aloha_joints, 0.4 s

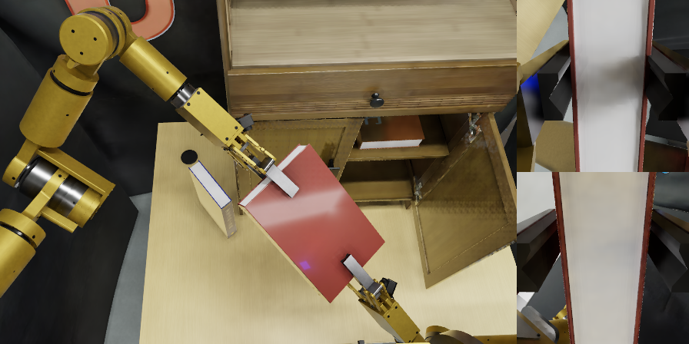R joints -96 62 20 -68 33 -92 58, 211 -162 497, 53 60 59, 51 33 -79, 51. L joints 12 96 -58 -62 -88 97 -32, 310 -57 605, -44 -69 -57, -52 -33 79, 38. Camera 6 -2 1251, 46 -2 -89, -4 -100 0
[0.204, 1.684, -1.017, -1.080, -1.539, 1.694, -0.555, 0.42, -1.680, 1.082, 0.341, -1.183, 0.576, -1.599, 1.010, 0.56]

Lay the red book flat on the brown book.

[0.203, 1.684, -1.017, -1.080, -1.540, 1.693, -0.558, 0.00, -1.680, 1.082, 0.341, -1.183, 0.575, -1.602, 1.010, 0.00]
